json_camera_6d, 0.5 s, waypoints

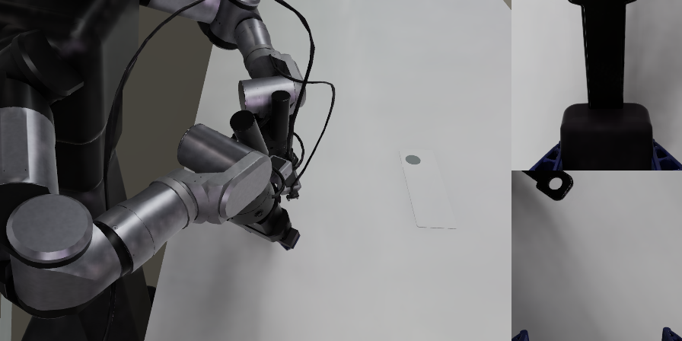R 24 122 937, 25 41 88, 84 36 -40, 77. L 29 56 1166, 0 76 65, -94 23 -27, 48. Camera 884, 0 -76 -65
{"right": {"position": [0.024, 0.122, 0.937], "rotation": [0.480, -0.840, 0.255, 0.842, 0.359, -0.403], "gripper": 0.077}, "left": {"position": [0.029, 0.056, 1.166], "rotation": [0.352, 0.613, -0.708, -0.936, 0.229, -0.268], "gripper": 0.048}}

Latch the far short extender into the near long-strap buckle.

{"right": {"position": [0.023, 0.122, 0.938], "rotation": [0.481, -0.838, 0.257, 0.842, 0.359, -0.403], "gripper": 0.078}, "left": {"position": [0.029, 0.071, 1.180], "rotation": [-0.051, 0.694, -0.718, -0.999, -0.035, 0.037], "gripper": 0.004}}
